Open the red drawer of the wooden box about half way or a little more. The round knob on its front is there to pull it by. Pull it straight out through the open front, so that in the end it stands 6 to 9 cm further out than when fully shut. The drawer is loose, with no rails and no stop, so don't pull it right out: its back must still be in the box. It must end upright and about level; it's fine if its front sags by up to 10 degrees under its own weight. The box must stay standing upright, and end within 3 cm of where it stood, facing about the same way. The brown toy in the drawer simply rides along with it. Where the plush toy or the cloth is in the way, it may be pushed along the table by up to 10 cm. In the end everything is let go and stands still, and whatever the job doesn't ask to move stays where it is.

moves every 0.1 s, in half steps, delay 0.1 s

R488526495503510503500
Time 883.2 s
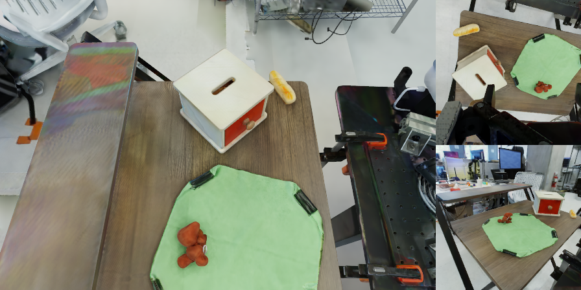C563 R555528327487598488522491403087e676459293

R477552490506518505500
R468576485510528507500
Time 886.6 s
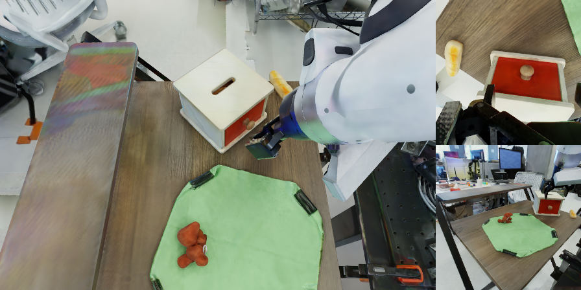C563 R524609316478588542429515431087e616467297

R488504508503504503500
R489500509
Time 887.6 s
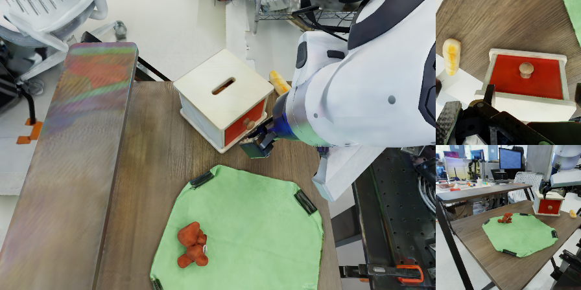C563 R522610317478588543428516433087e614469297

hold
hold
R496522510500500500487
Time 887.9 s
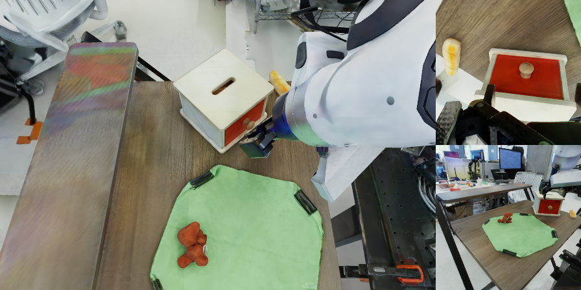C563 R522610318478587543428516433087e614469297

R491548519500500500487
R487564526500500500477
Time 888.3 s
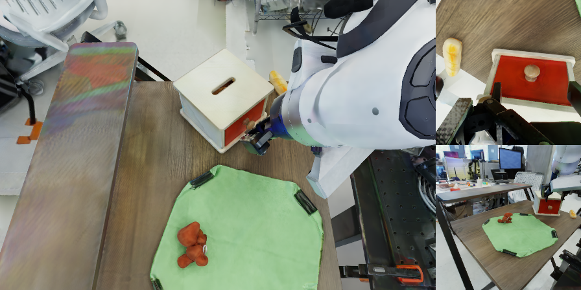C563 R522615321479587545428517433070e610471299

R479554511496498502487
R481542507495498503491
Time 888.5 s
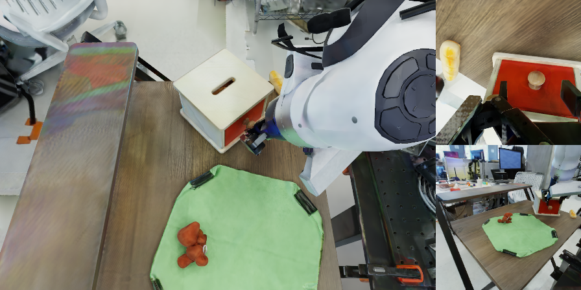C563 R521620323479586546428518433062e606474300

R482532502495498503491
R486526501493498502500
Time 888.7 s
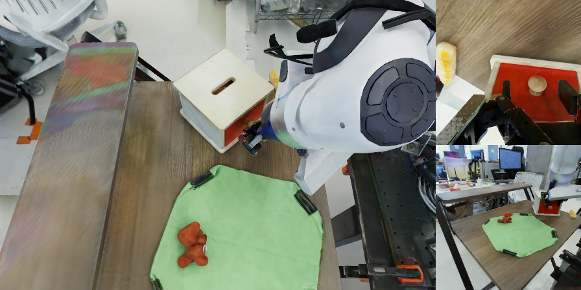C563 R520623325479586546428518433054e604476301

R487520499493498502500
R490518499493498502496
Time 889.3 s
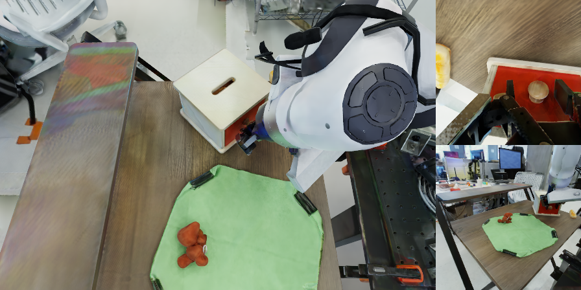C563 R519627326479586546428518433048e601479302

R495508493
R497504492
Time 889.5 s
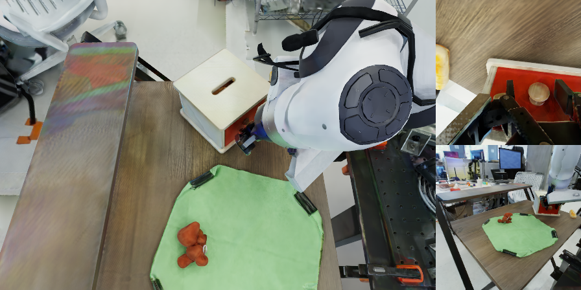C563 R519628327479587545428518433048e600480302

R497502492
R497502492
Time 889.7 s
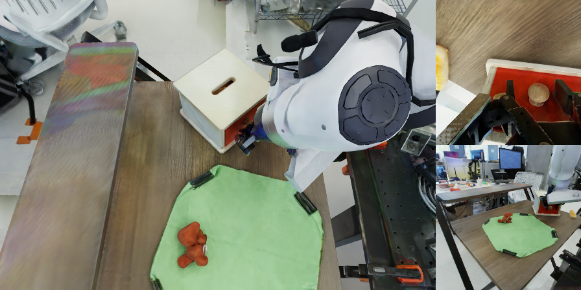C563 R518628327479587545428517433048e600480302

R498502493
R500500497
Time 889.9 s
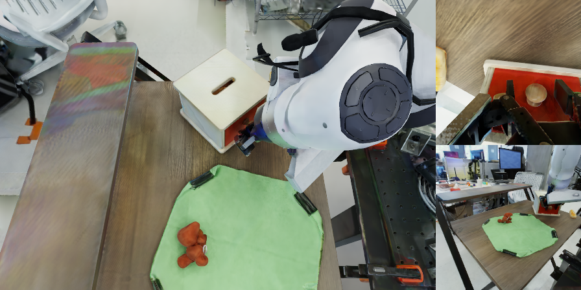C563 R518628326478587544428516433048e600480302

hold
hold
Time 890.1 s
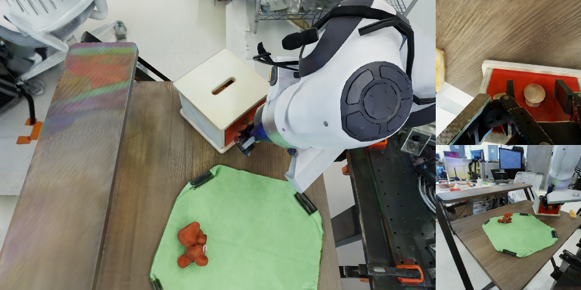C563 R518628326478587543428515432048e600480302

hold
R504500498501500499460
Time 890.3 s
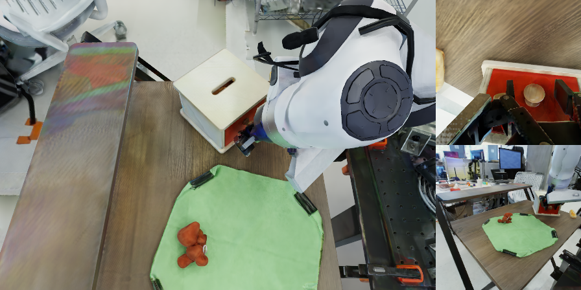C563 R518628326478587543428515432048e600480302

R505498497501500499460
R507498495501500499460
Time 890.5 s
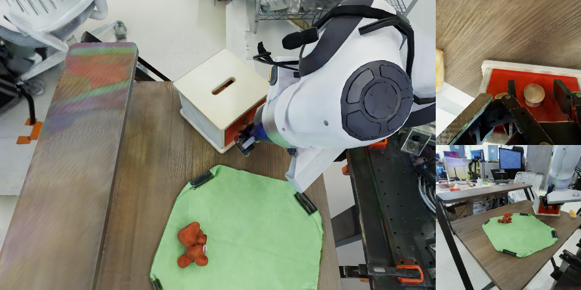C563 R518628326478587543428515432041e600480302

R507498495501500499464
R507498495501500499474
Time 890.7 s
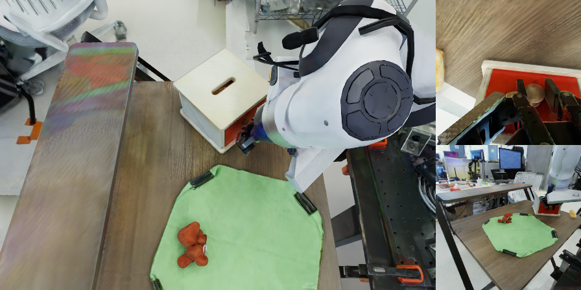C563 R518628326478587543428515432025e600480302

R508498494501500499477
R508498494501500499477
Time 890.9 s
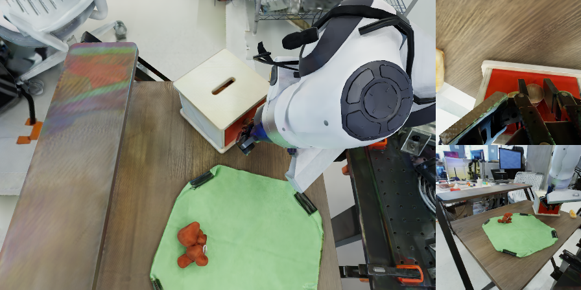C563 R518628325478587543428515432023e600480302

R508498494501500499477
R508498494
R508498494
R508498494
R508498494
R508498497
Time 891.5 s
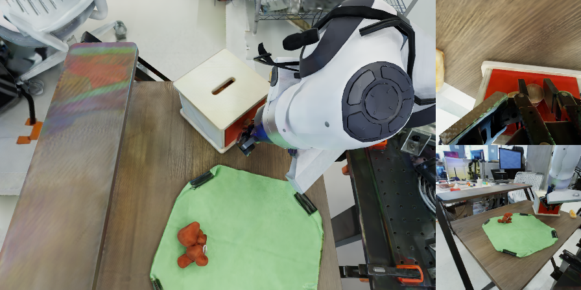C563 R518628325478587543428515432023e600480302

R507498498
R506498500
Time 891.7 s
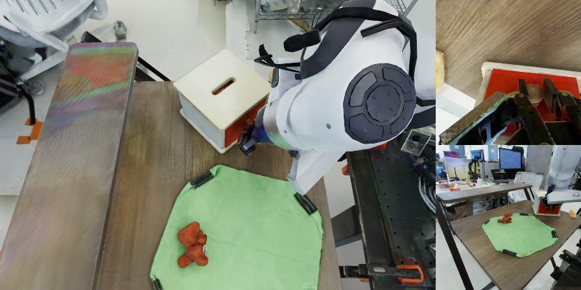C563 R519628325478587543428516432023e600480302

R504498501
R503498503
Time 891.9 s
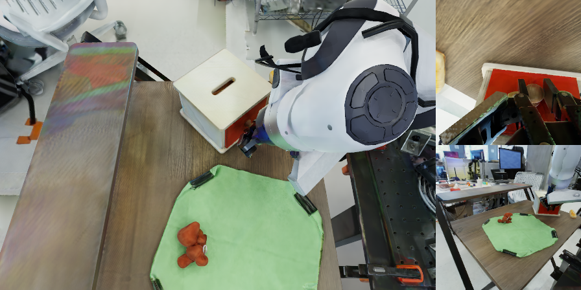C563 R519628324478587543428516432023e600480302

R501498501
R503498500
R504498498
R507498495
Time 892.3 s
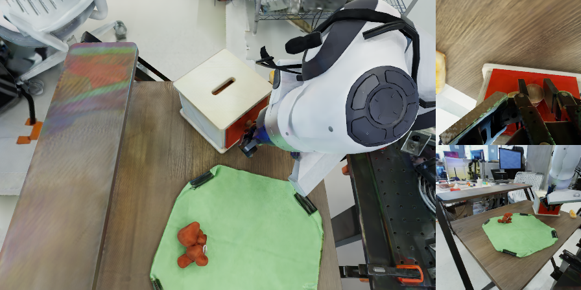C563 R519628324478587543428516432023e600480302

R509498492
R514498488
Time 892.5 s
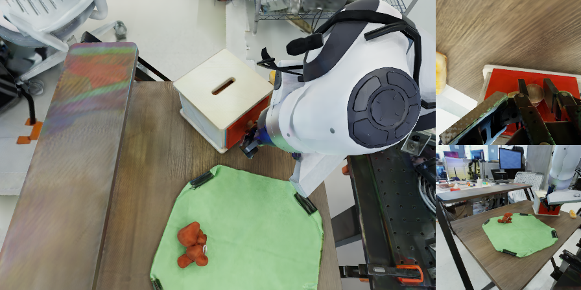C563 R520628324478587544428516432023e600480302

R516498485
R520496478
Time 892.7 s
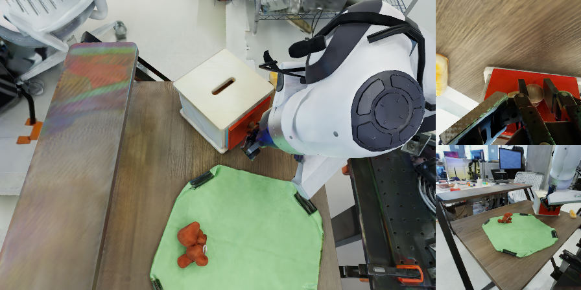C563 R521628323479587544428516432023e601479301

R524496473
R527496470
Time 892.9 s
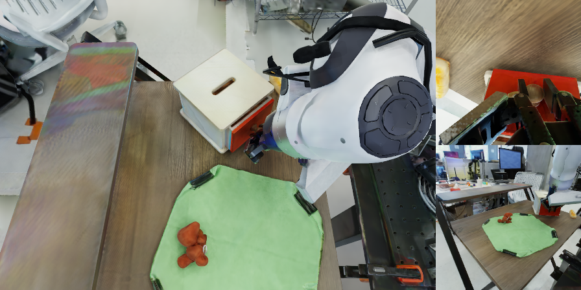C563 R522628321479587544428517432023e601479300

R527496470
R519496479
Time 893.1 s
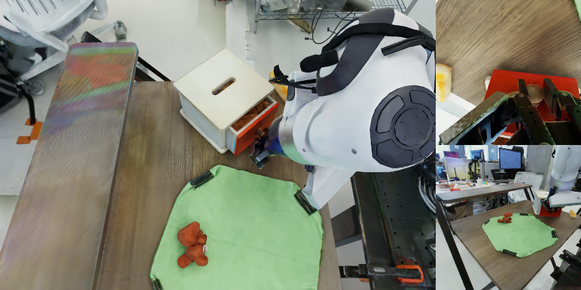C563 R525629319479587544428517432023e602478299

R516494482
R512494487
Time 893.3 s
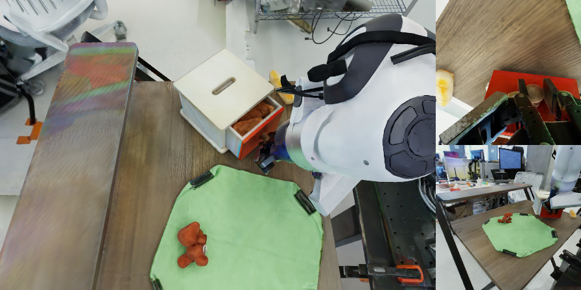C563 R527629317479588544429517432023e602477299

R509492487
R505492491
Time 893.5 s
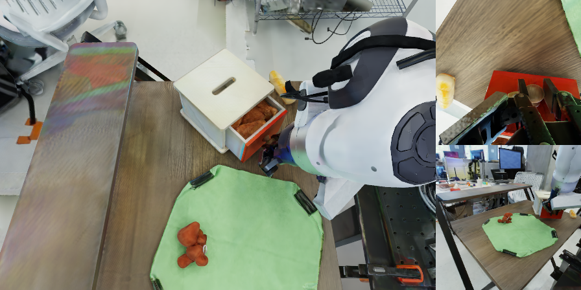C563 R528629315479588544429517432023e603477298

R505490491
R502490491
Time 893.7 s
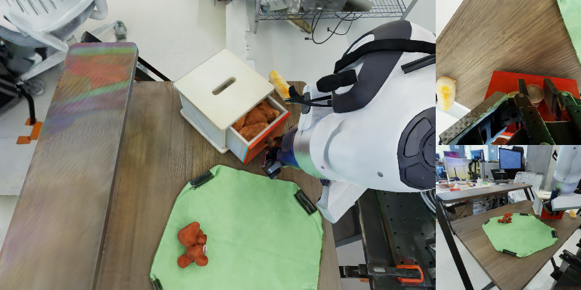C563 R529629315480588543429517432023e603477298

R502490491
R501490493
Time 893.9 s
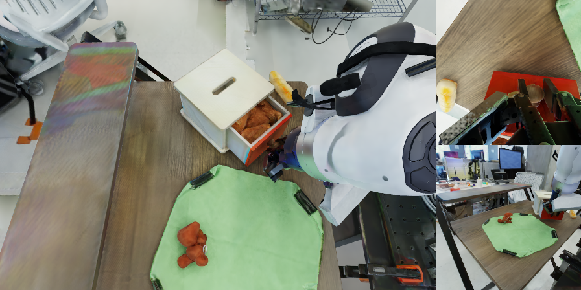C563 R530629314480588543429517432023e603476297

R498488496
R496488499
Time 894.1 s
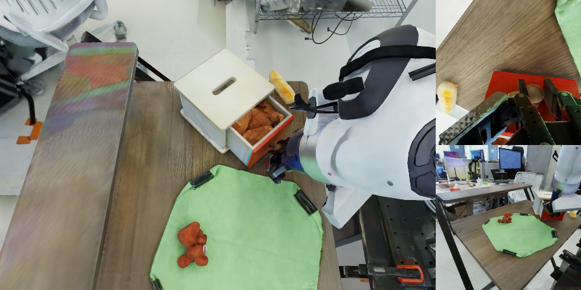C563 R531630313480588543429517432023e603476297

R493488502
R490488505
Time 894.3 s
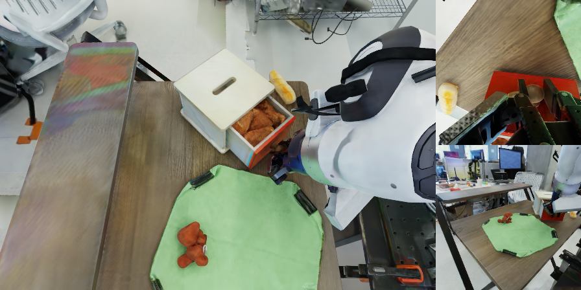C563 R532630312480588543429517432023e603476297

R490488505
R488488505
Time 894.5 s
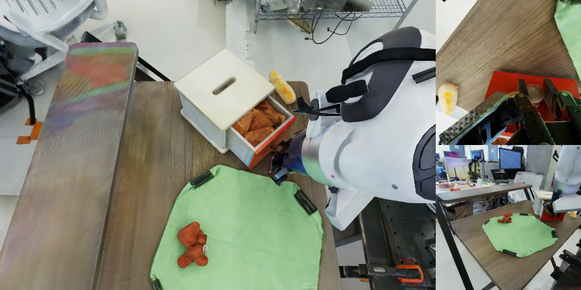C563 R532630312480588543429517432023e604476297

R490488505
R490488505
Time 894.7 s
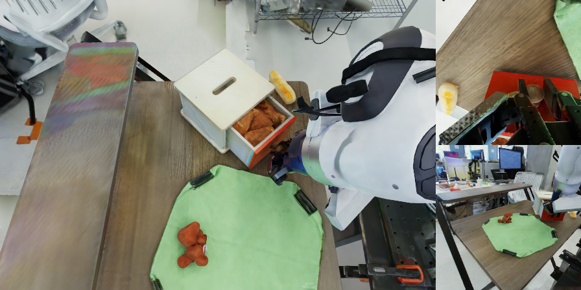C563 R532629312479588543428517432023e604476297

R490490505
R493492505
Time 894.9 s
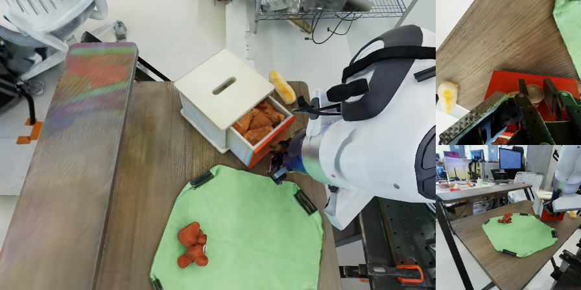C563 R531629312479588544428516432023e604475297

R495496503
hold
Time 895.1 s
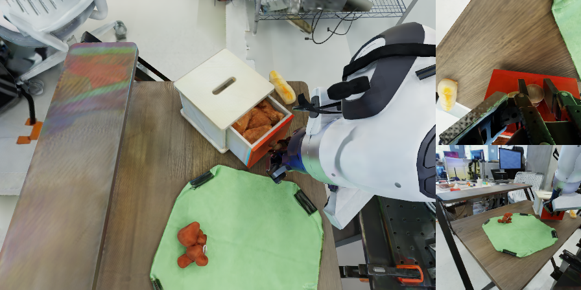C563 R531628312478587544428516432023e604475297

hold
R501504501
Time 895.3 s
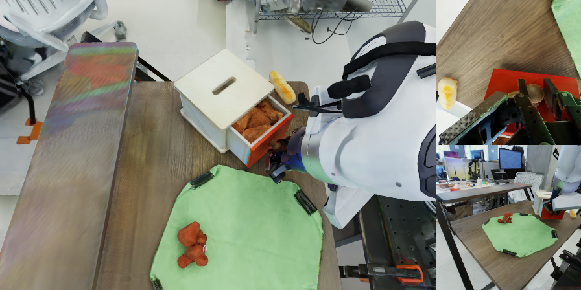C563 R530628312478587544428516432023e605475297

R500504500
R500504500
R500504500
R500504500
R500504500
R500504500
R500504500
R500504500
R500504500
R500504500
R500504500
R500504500
R500504500500500500540
R499502499499500501540
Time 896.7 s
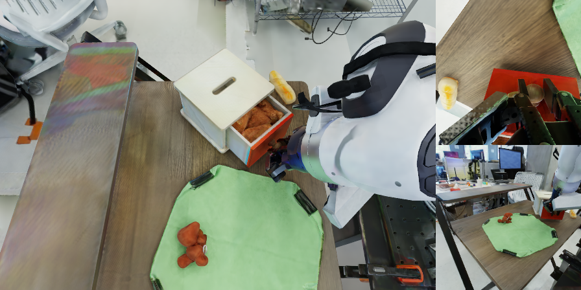C563 R530628313478587544428516432024e604475297

R499502499499500501540
R500500497499500501540
